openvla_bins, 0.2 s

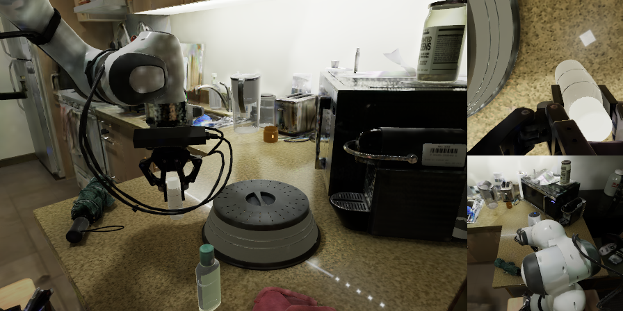R -135 91 712, 3 95 32, -99 8 -14, 33. Camera 409, -2 -94 -34

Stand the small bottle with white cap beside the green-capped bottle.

130 134 112 128 128 128 0
